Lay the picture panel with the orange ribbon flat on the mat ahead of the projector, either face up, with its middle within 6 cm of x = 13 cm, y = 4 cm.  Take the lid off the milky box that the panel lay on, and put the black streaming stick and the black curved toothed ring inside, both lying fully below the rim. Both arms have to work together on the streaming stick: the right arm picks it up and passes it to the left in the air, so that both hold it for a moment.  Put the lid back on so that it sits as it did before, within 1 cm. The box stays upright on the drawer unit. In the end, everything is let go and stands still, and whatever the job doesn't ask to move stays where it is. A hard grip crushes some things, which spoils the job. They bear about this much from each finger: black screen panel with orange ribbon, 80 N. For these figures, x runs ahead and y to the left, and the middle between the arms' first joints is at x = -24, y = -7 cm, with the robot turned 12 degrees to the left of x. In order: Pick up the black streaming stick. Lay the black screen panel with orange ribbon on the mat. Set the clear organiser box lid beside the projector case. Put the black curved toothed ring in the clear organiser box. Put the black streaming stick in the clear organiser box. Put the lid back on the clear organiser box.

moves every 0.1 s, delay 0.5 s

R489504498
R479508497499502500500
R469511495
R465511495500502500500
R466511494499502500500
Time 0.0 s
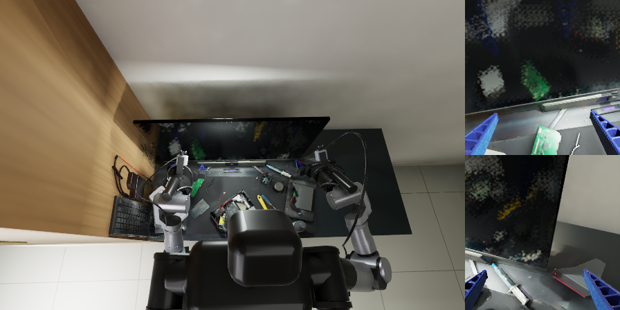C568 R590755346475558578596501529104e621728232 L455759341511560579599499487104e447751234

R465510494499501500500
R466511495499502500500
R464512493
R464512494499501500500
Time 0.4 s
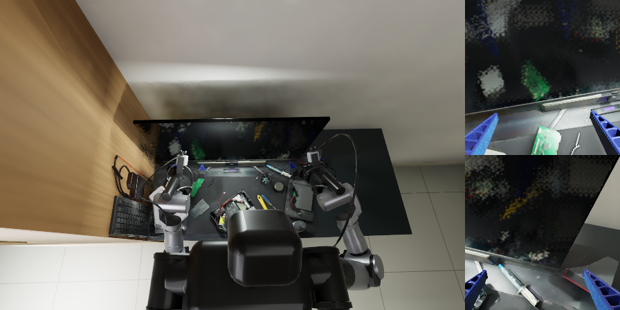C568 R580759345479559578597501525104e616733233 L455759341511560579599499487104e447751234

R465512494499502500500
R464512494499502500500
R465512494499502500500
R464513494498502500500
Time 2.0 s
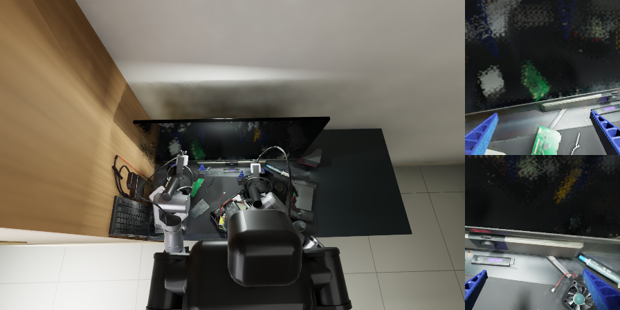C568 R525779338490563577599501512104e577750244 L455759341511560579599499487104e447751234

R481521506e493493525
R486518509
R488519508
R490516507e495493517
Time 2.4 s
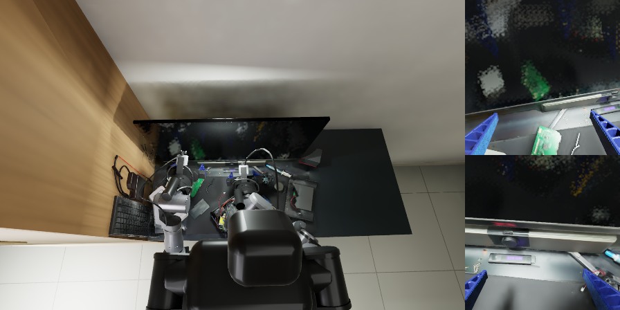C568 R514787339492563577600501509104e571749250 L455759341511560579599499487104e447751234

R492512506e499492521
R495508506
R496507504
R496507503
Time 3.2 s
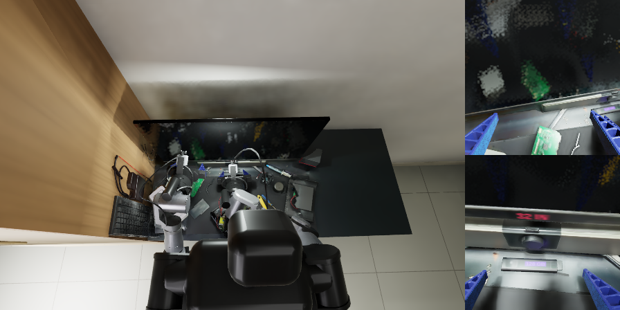C568 R505800344493564576600501509104e566745262 L455759341511560579599499487104e447751234

R497505503
R498502502e499495509
Re501495509
hold
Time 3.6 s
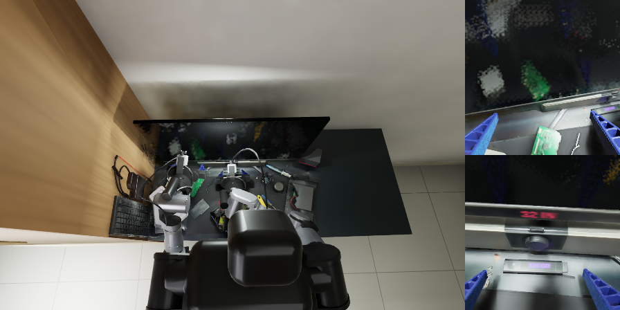C568 R503802345493564576600501509104e565743265 L455759341511560579599499487104e447751234

hold
hold
hold
hold
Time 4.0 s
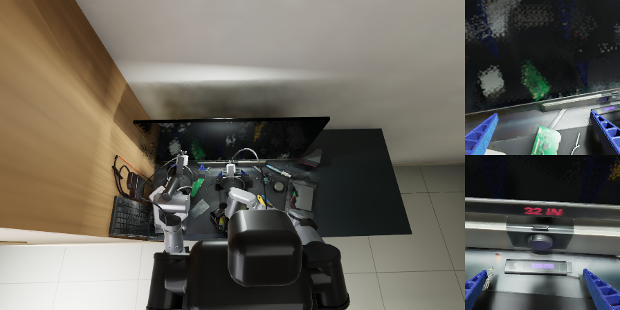C568 R502803346492564576600501509104e565742267 L455759341511560579599499487104e447751234

hold
R501508504499501499500
R501514507
R500514508499501500500
R500511506e496493510
R499509503e497492511
R500507503500499499500
R500507502
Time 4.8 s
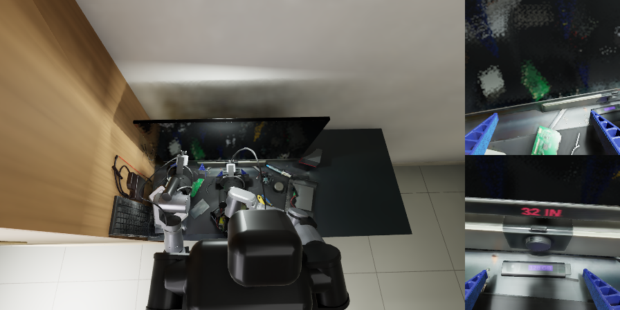C568 R503806347494565576600500508104e564741269 L455759341511560579599499487104e447751234

R499506502
R498505501
R499505501e498495507
R499505501e498494508
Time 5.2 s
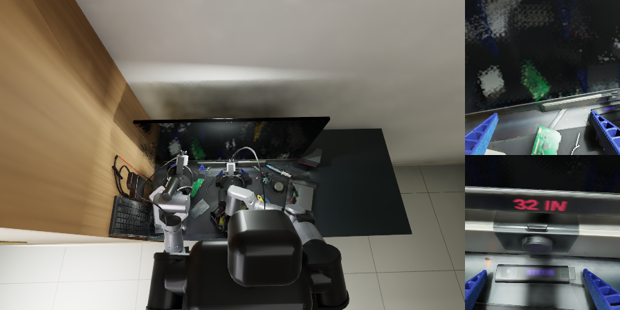C568 R503810349494566575600500507104e562739271 L455759341511560579599499487104e447751234

R500502502500499499460
R500501500499500500460
R499500500500500500460
R499500500500500500460
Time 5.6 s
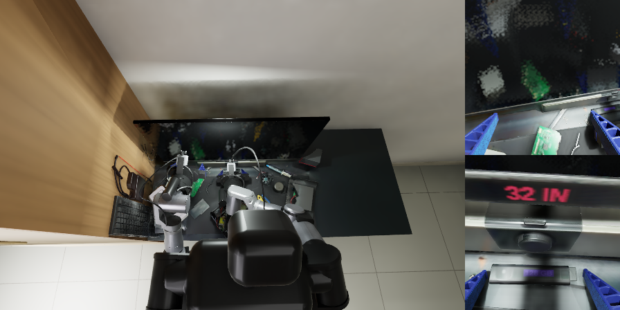C568 R503812349494566575600501507104e561739272 L455759341511560579599499487104e447751234

R499500500500500500460
hold
hold
hold
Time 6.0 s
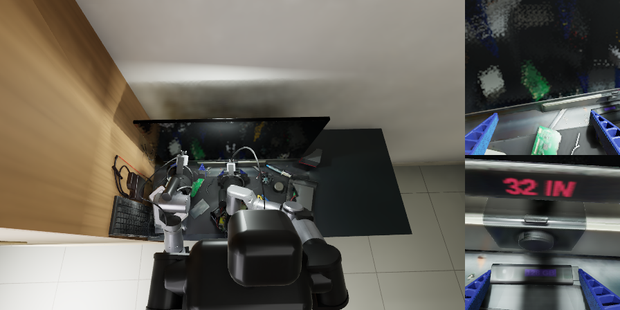C568 R503813349494566575600500507093e561738273 L455759341511560579599499487104e447751234

hold
R500489495
R501479491
R504468486499500502490
R508462483497500503490
R513456482494501504490e531492510
R516452480492501505490e532490511
R519451480491501507490
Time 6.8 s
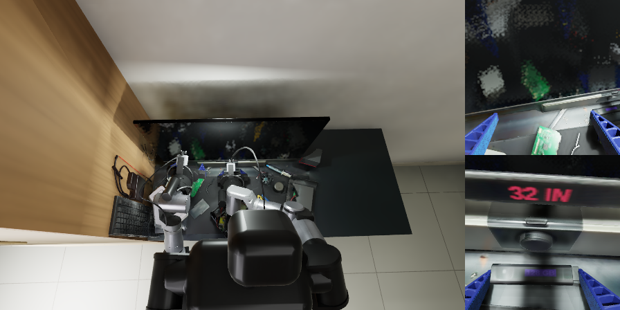C568 R503809348495566575600500507093e564737274 L455759341511560579599499487104e447751234

R520454477489502509490
R523459476487502510490
R522463477486502510490
R523468478486503510490
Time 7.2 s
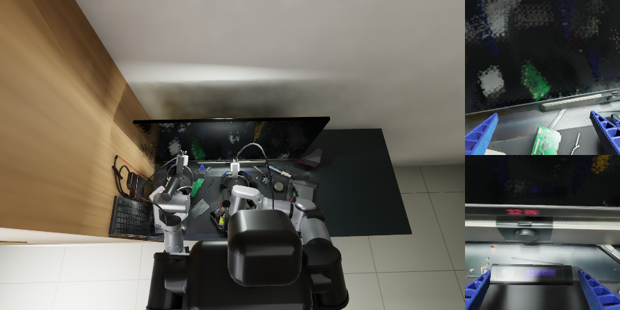C568 R509792340493572569600505505093e575735276 L455759341511560579599499487104e447751234

R522469478486503510490
R524471478485503509490e531481502
R524470479485503509490e534476503
R524469481487503509490
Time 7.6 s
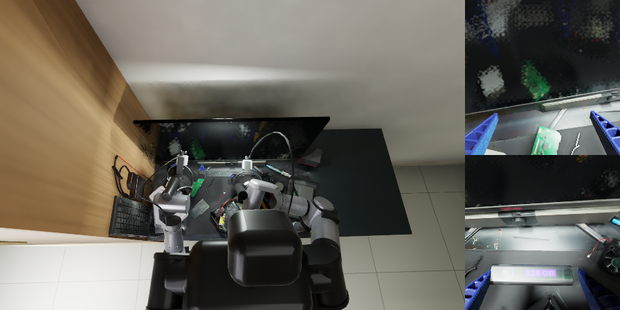C568 R518776329484583553598519500093e588731277 L455759341511560579599499487104e447751234

R523470480486504510490
R523472479485504509490e533477492
R524472480485504509490e536472491
R524471481486504509490
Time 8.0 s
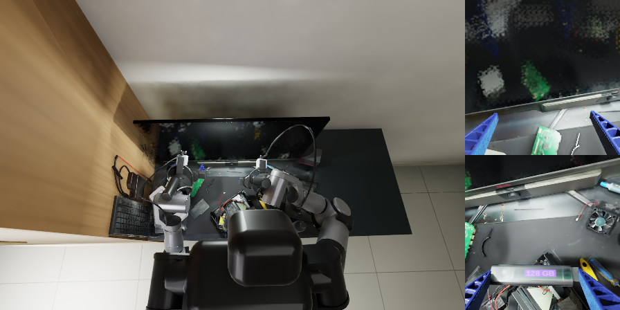C568 R527765318473590534594532491093e600726276 L455759341511560579599499487104e447751234

R524472479485504509490
R524473479485503509490e530476480
R524473479485503509490e532471478
R521478484488504507490
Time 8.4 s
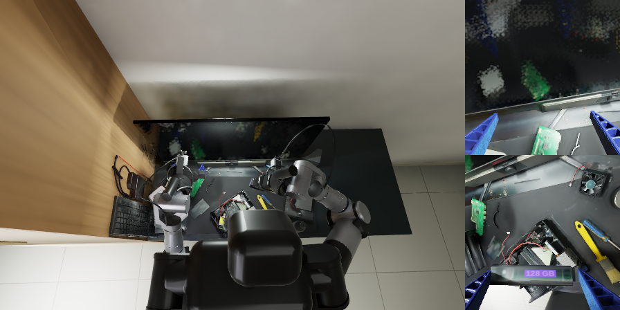C568 R535752308461591515588542479093e612718273 L455759341511560579599499487104e447751234

R516483488491503505490
R509492493495502503490
R503498499e506490496
Re505491498
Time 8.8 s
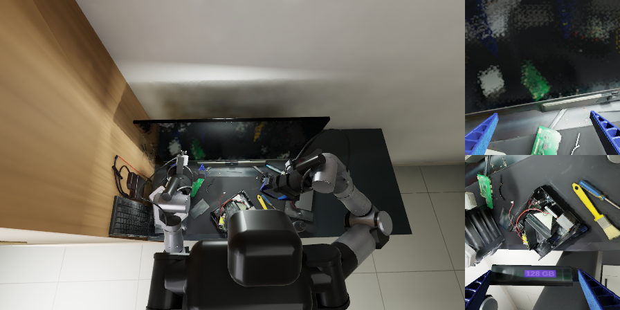C568 R544740298448585497581548466093e622710266 L455759341511560579599499487104e447751234

hold
hold
hold
hold
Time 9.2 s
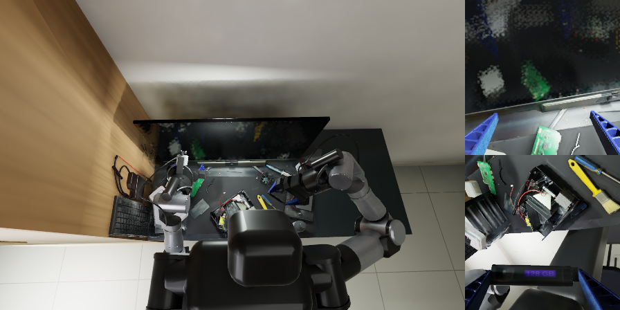C568 R548736294443582492577550460093e627706262 L455759341511560579599499487104e447751234

hold
L496499500501500502500e498500498
L484494501504499506500e493499492
L470488502509498512500e486498483
L460480500512498517500e480496475
L459474497514499521500e476493470
L462466495515501524500e474489467
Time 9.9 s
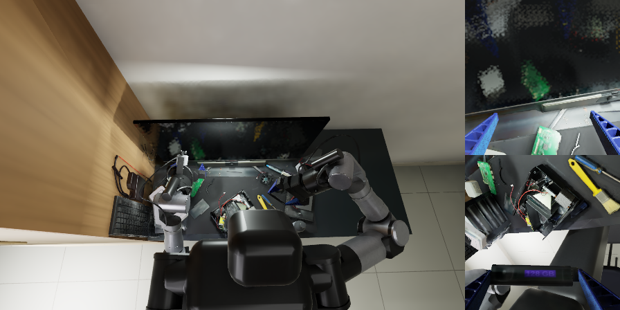C568 R548736294443582492577549460093e628704261 L455759341510560580599500487104e446751233

L471464492514504525500e474486466
L481461491514506525500e476484467
L490463490513507524500e479483469
L499469490511507520500e482484474
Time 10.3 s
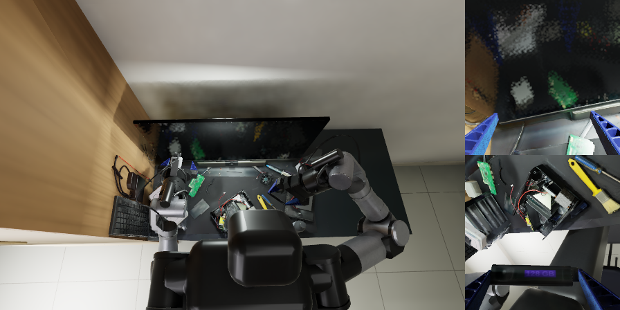C568 R548736294443582492577549460093e628704261 L440750342496545589597525492104e439749225

L504477492507506515500e486486481
L506487495504504509500e492491490
L504494498502502504500e497497495
L502500499
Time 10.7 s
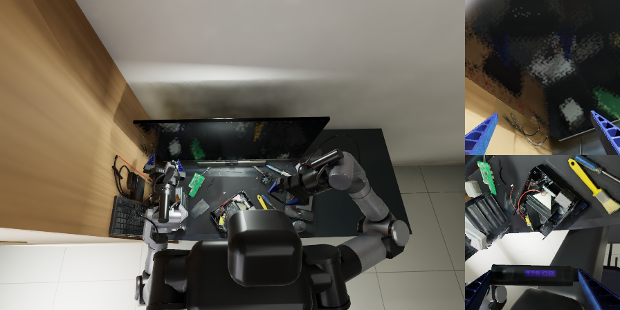C568 R548736294443582492577549460093e628704261 L431734339491522597581558494104e429744214

hold
hold
hold
L497494500502500501500e497498500
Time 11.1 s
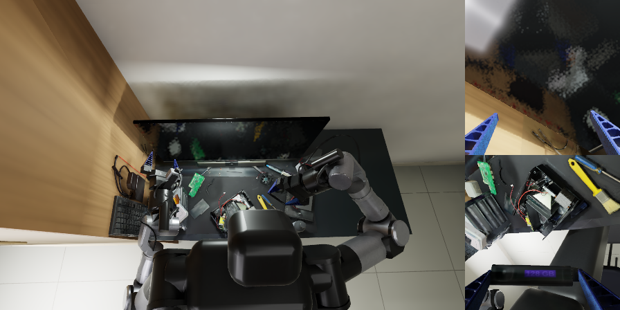C568 R548736294443582492577549460093e628704261 L432727337494513599571570495104e425740208

L487476502507498504500e492496502
L476450504514496508500e486493505
L472422503521497512500e480489508
L475397498527499516500e474485510
L487379488532501521500e471480512
L507369476534505526500e468476513
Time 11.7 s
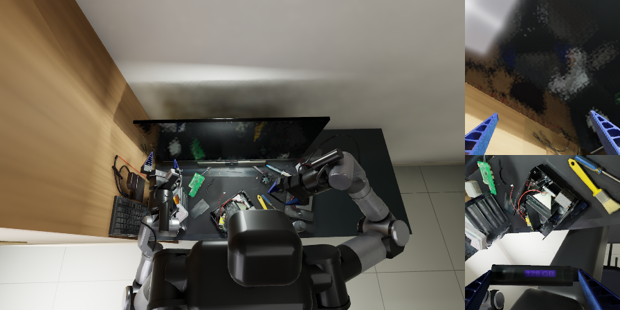C568 R548736294443582492577549460093e628704261 L430724337493509599570572499104e423738208

L531370464533509531500e467471515
L554380453532511536500e467466516
L574401445528513540500e469462516
L586429444522512544500e472459516
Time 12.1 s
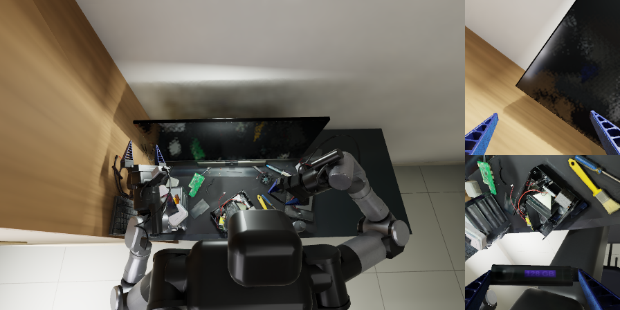C568 R548736294443582492577549460093e628704261 L421683336494469595553580529104e413732212

L587456447517508546500e476457515
L579479455513503545500e480455514
L564494465510497542500e484456513
L547501476509492538500e488457511
